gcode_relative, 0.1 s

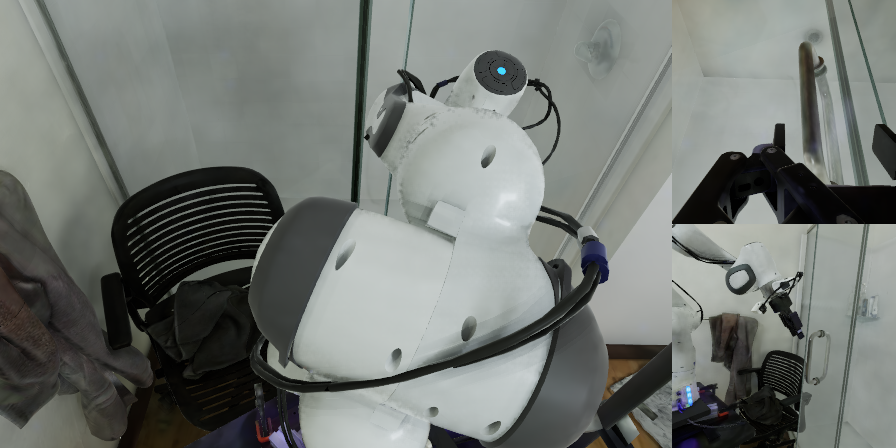R 294 -366 461, 46 -27 -84, 49 87 -1, 66. Camera -219 171 1043, 59 -34 -73, -50 -87 0

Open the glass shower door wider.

G91 G1 X5.5 Y-4.2 Z-7.3 A0.0 B0.2 C0.4 S65.4
